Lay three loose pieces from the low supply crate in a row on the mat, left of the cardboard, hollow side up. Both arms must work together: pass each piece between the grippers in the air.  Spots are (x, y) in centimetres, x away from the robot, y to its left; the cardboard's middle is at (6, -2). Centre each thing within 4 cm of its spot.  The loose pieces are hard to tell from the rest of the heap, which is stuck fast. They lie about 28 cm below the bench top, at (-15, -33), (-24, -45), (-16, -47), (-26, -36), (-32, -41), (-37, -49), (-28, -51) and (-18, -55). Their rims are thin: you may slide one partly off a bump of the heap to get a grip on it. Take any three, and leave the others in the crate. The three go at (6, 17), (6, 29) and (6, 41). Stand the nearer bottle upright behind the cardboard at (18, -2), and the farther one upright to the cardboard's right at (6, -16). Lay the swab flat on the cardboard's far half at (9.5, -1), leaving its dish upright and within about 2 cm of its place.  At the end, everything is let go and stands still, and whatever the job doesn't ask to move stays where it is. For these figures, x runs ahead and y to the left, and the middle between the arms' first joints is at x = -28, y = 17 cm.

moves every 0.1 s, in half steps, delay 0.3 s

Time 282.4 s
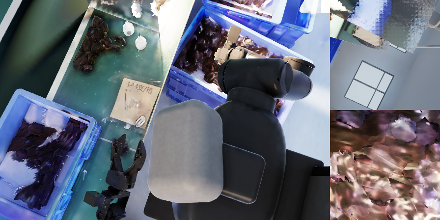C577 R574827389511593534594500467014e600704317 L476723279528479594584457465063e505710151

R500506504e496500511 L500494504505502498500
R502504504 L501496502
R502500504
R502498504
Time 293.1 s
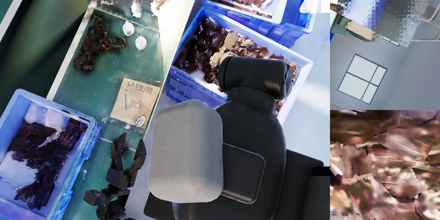C577 R573840387515595528588500452018e588712318 L476722279529474592582458462063e505711153

R500500500500500500500
R476486480493496505500
R497480503
hold
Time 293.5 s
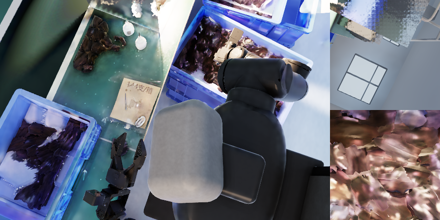C577 R572830384510596526589503455000e598706316 L476722279529474592582458462063e505711153

R496498502
hold
hold
hold
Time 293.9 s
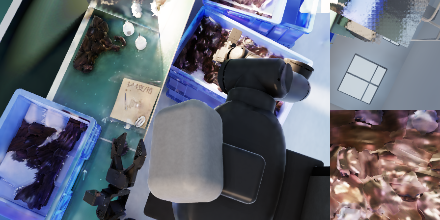C577 R571829383508597524590504456000e599705315 L476722279529474592582458462063e505711153

hold
R500508504502500499529
R501514508504502498529
R499528513505504496540
R497536519506504493538
R493526510503502497527
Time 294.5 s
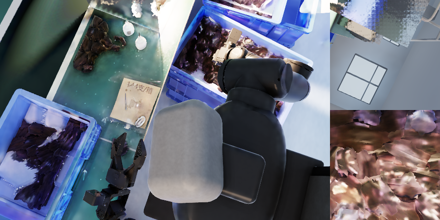C577 R571829384509596525590503456013e598706315 L476722279529474592582458462063e505711153

R493522510503502497517
R499524513505502496507
R494526511503502497500
R496516506
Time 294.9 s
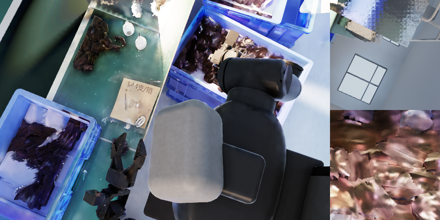C577 R571835387513595528589501454056e593709317 L476722279529474592582458462063e505711153

R495512504
R498512505
R497512503
R495512504
